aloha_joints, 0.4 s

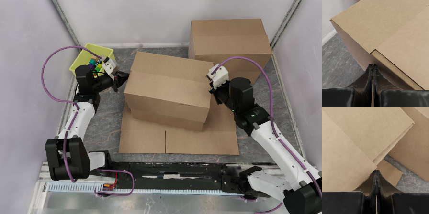R joints 30 64 56 -14 0 -18, 324 -125 256, 80 48 -38, 59 -76 29, 0. L joints 10 69 44 12 56 18, 357 232 241, 68 -72 -13, -73 -67 -12, 0. Camera -166 -6 977, 46 10 -88, 13 -99 -4
[0.178, 1.211, 0.761, 0.215, 0.979, 0.318, 0.00, 0.527, 1.124, 0.975, -0.238, -0.001, -0.322, 0.00]

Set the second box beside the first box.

[0.149, 1.182, 0.864, 0.093, 1.076, 0.316, 0.00, 0.551, 1.137, 1.084, -0.303, -0.109, -0.309, 0.00]
